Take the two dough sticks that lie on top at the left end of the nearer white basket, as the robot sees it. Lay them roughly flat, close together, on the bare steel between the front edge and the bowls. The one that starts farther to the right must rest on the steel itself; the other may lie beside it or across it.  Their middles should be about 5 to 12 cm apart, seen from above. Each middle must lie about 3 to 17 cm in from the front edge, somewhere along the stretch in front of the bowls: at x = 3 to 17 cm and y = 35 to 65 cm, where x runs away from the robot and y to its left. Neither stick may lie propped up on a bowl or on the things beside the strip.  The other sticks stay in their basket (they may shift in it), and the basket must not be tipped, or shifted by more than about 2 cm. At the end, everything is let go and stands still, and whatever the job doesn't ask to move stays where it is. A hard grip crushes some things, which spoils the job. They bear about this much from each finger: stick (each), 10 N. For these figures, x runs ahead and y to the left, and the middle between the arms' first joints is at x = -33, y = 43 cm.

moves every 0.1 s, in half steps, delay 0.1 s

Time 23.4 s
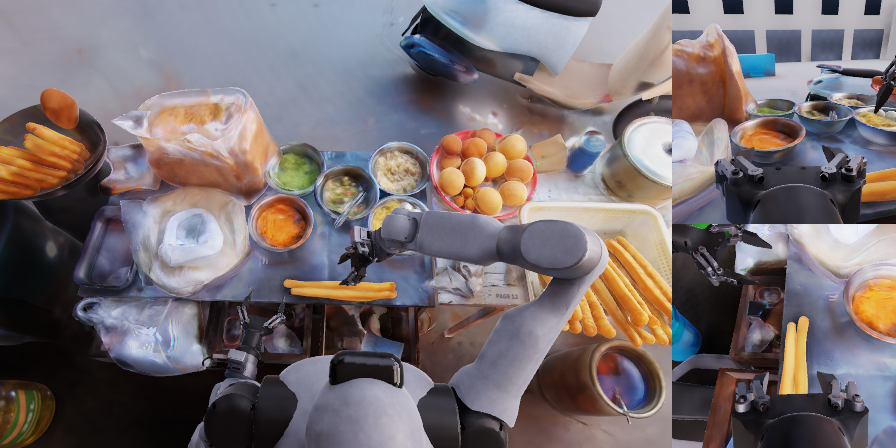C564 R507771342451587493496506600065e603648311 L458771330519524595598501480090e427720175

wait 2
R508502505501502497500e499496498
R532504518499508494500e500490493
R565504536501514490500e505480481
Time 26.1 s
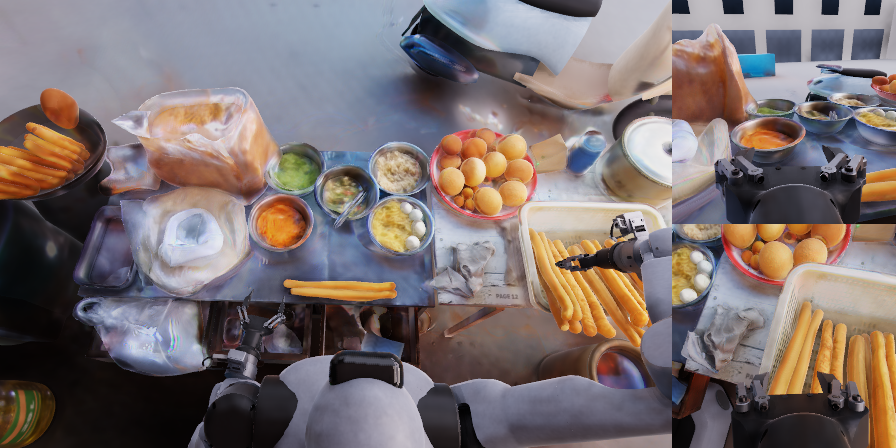C564 R659741341492596529598502521065e617624258 L458771330519524595598501480090e427720175

hold
R501514502493512500500
R502532503486522499500
R499540505481524500500e471500580
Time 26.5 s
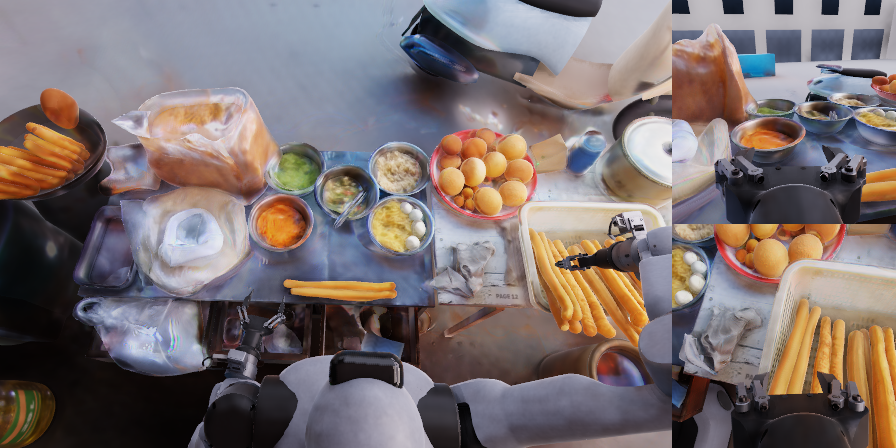C564 R659743341494596526599503514065e617624261 L458771330519524595598501480090e427720175

R500538504481526500500e460500594
R506540499480526498500
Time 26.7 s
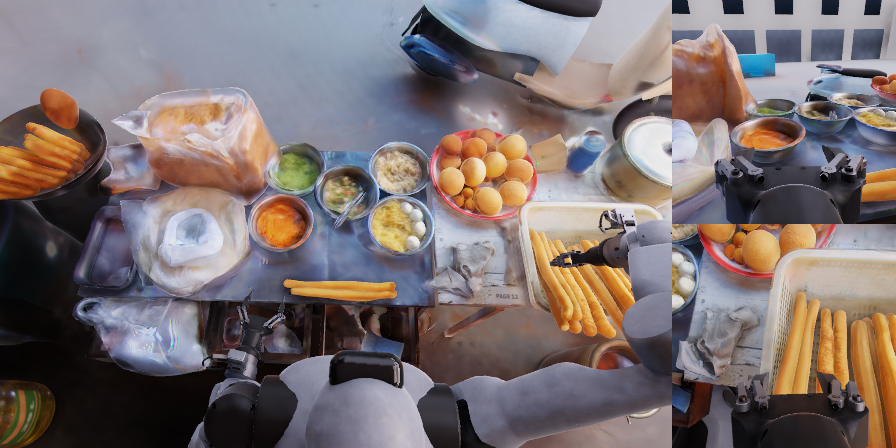C564 R659747342495598520600504505065e614624268 L458771330519524595598501480090e427720175

R505542497480526498500
R502542503486518499500e468520582
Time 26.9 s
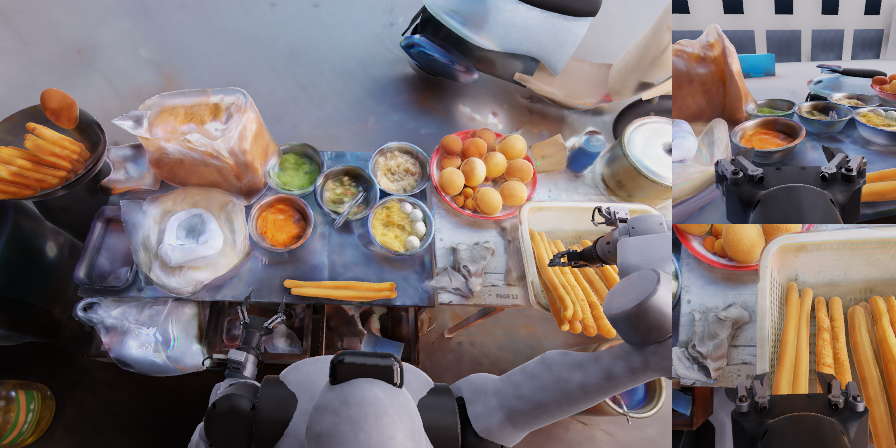C564 R659751341497599514600504494065e611625276 L458771330519524595598501480090e427720175

R501538506490512499500e460520582
R507532496492508498500
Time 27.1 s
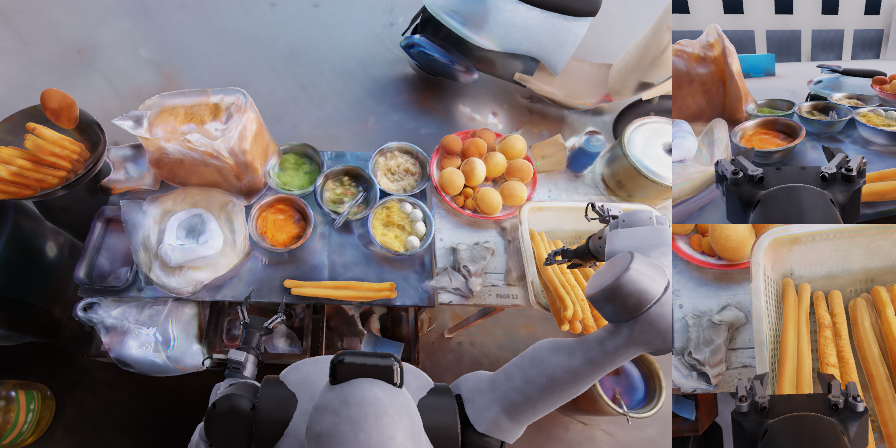C564 R659755342497599510599504488065e609627284 L458771330519524595598501480090e427720175

R505526497
R503520501e474514543
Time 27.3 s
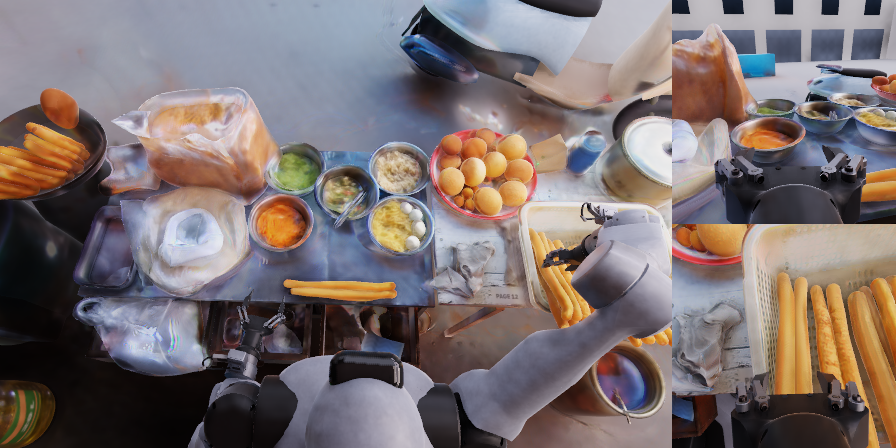C564 R659758342498600508599503485065e606629289 L458771330519524595598501480090e427720175

R499520503e465514551
R504518495
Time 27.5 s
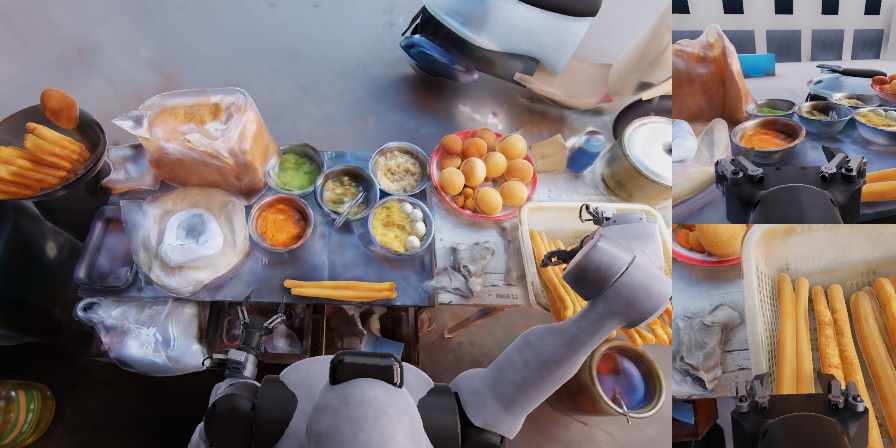C564 R659760343498600508599503485065e605630292 L458771330519524595598501480090e427720175

R502512496
R502510499e481512527
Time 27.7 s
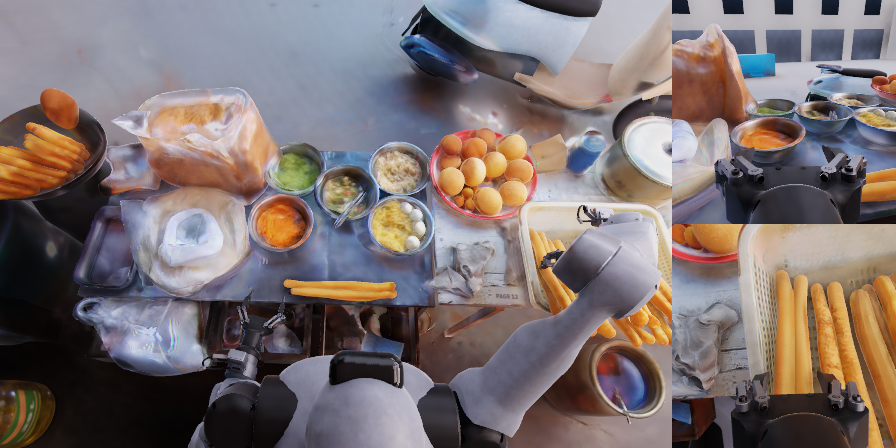C564 R659761342498600508599503485065e603631295 L458771330519524595598501480090e427720175

R501514502e477516535
R502516496
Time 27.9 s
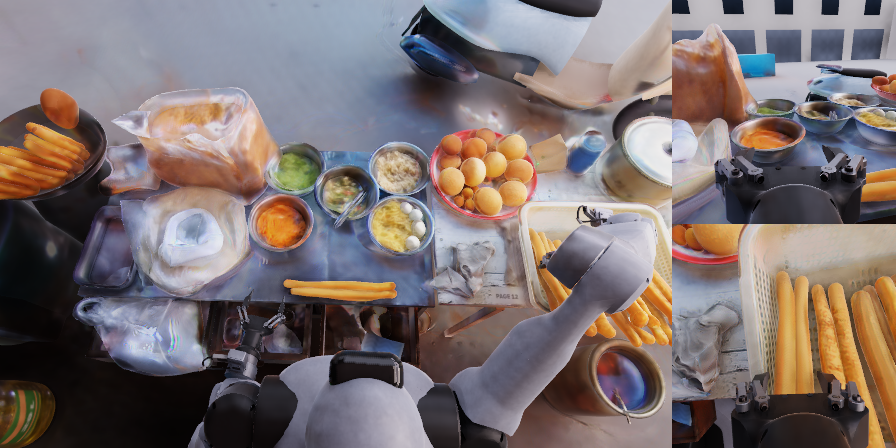C564 R659762343498600508599503485065e601632297 L458771330519524595598501480090e427720175

R501510497499500498495
R502504499500500500495
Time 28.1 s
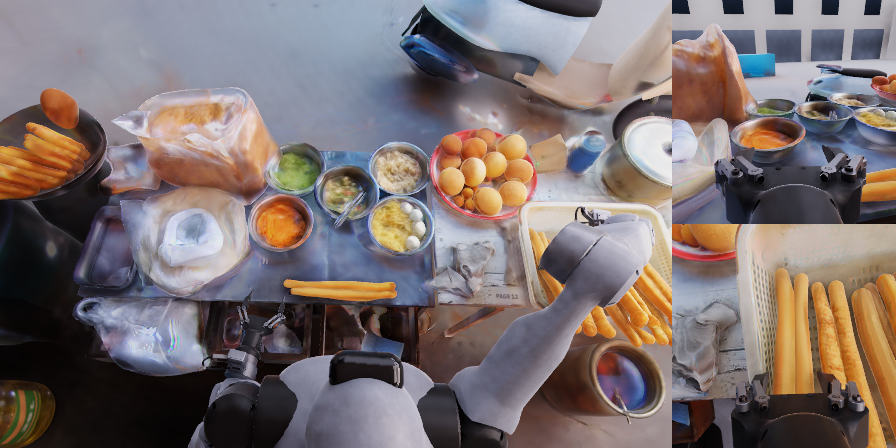C564 R659764342499600508599503485065e600633299 L458771330519524595598501480090e427720175

R500502500500500500494
R500502500500500500494
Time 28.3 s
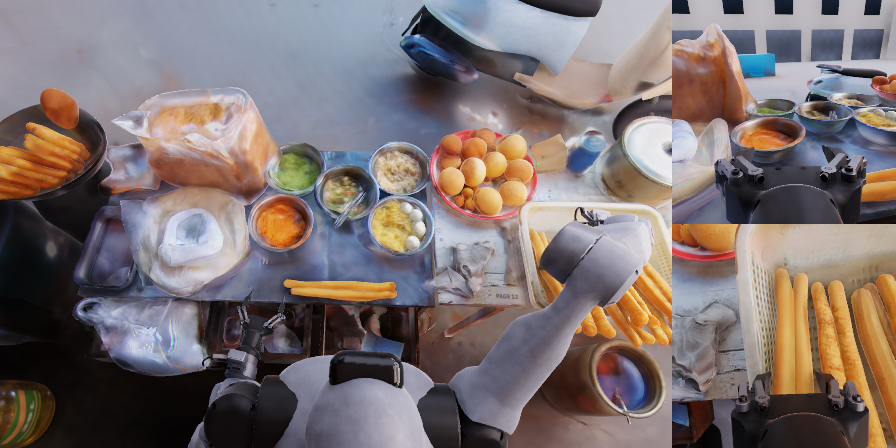C564 R659764342499600508599503485061e600633299 L458771330519524595598501480090e427720175

R500500500500500500494
R500500500500500500494
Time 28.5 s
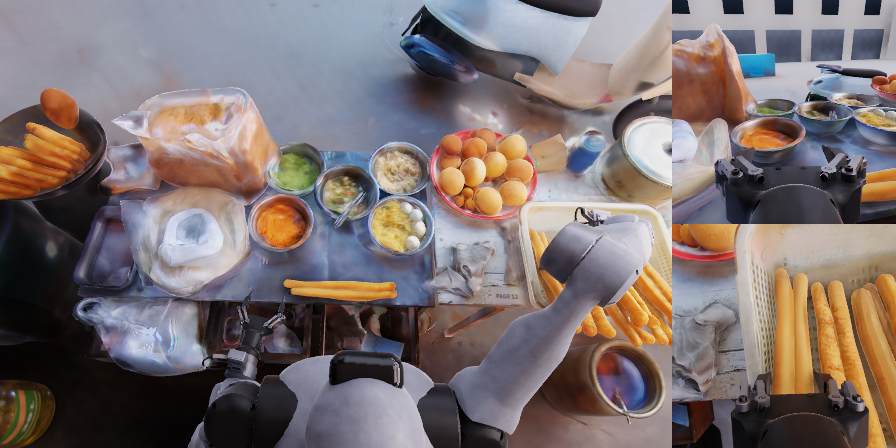C564 R659764342499600508599503485057e600633299 L458771330519524595598501480090e427720175

R500500500500500500494
hold
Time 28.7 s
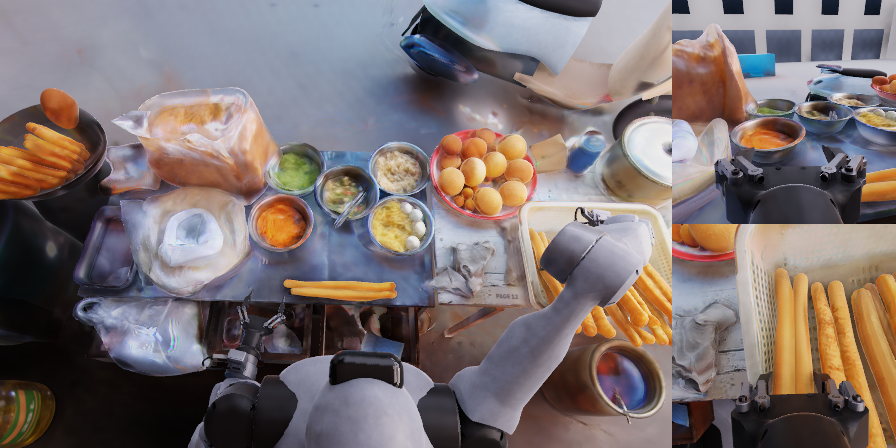C564 R659764342499600508599503485054e600633299 L458771330519524595598501480090e427720175

hold
hold
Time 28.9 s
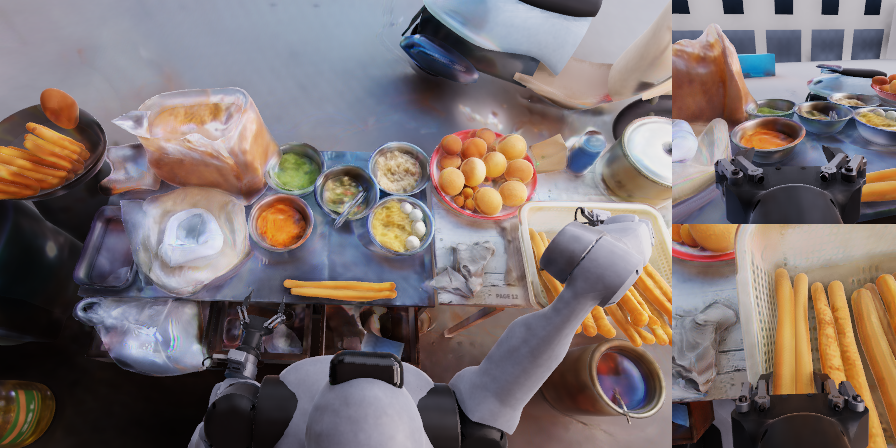C564 R659764343499600508599503485053e600633299 L458771330519524595598501480090e427720175

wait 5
R500490504500500500495
R502480508500500500507
R503458512
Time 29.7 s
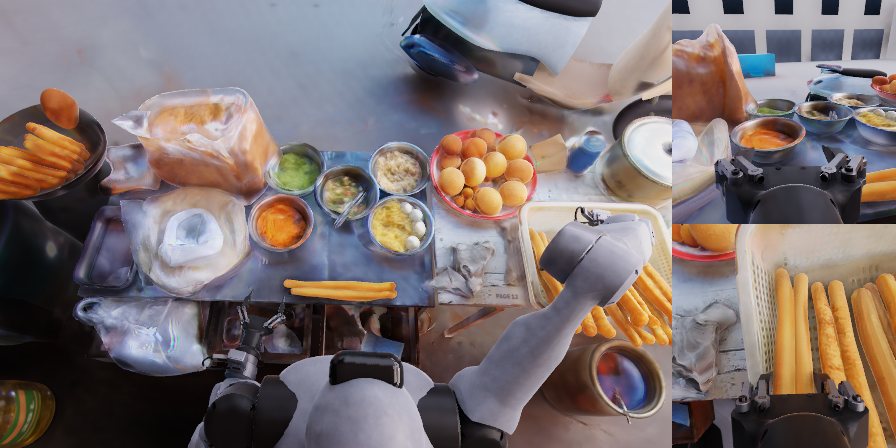C564 R659763343498600508599503485053e600633299 L458771330519524595598501480090e427720175

R504440514e466490509
R504416519512500497500e458470488
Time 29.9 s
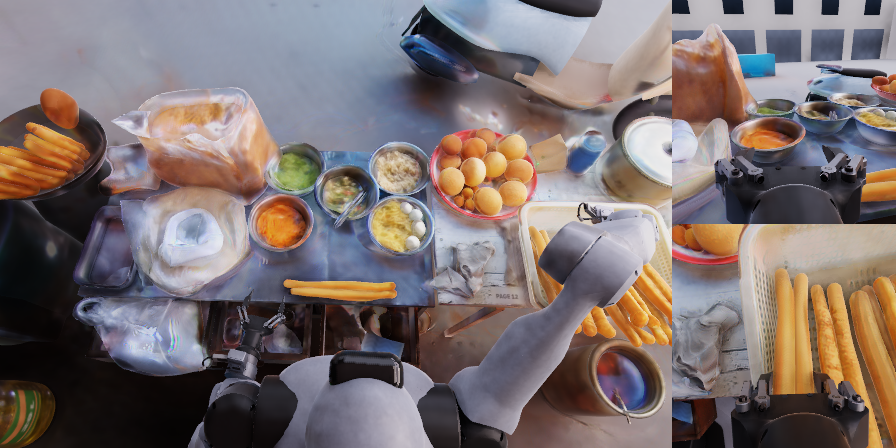C564 R659759343498600507599503485053e598632299 L458771330519524595598501480090e427720175

R508404514522500494500
R496404505528496497500
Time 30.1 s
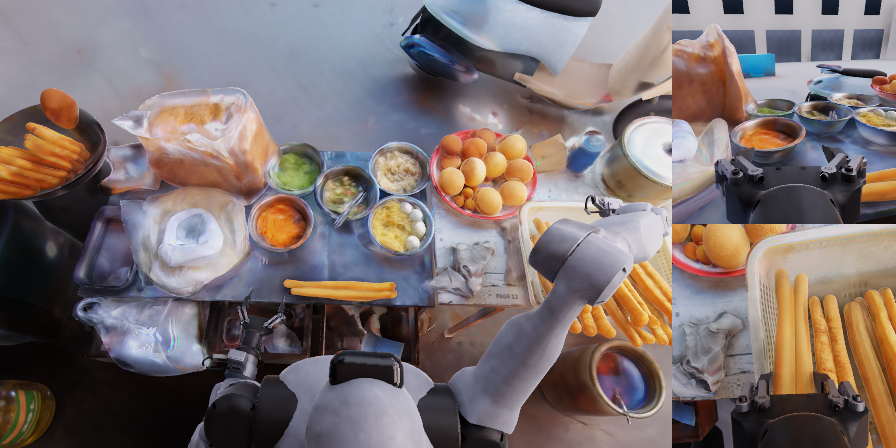C564 R660750346500599513599502486053e594628297 L458771330519524595598501480090e427720175

R486410504531490498500
R475418501531484500500
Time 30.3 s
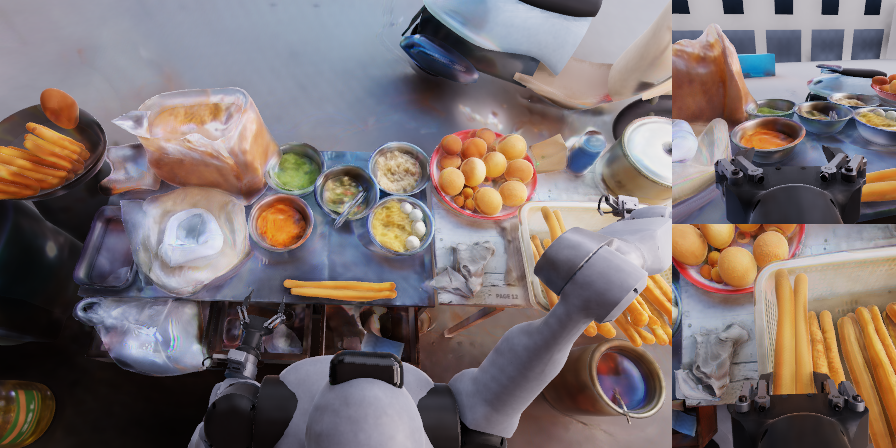C564 R659740346501597524599502489053e592622290 L458771330519524595598501480090e427720175

R468422501529480501500
R466424502526480501500e503462400
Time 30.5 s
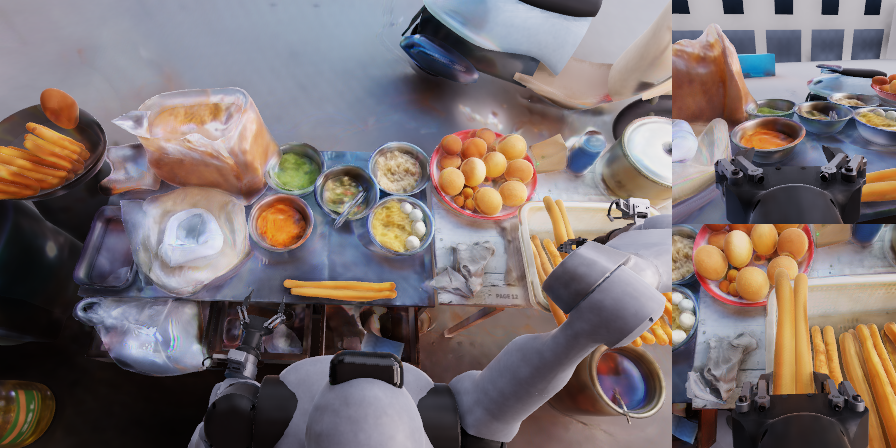C564 R657732347499594534600503496053e590617281 L458771330519524595598501480090e427720175

R467424503528478500500e509468397
R476454507519486500500
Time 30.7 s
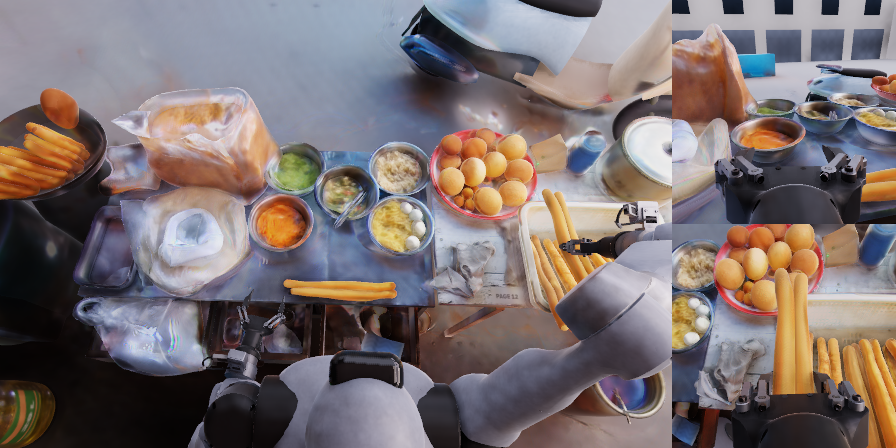C564 R654724347496591542600502504053e590614272 L458771330519524595598501480090e427720175

R491486501
hold
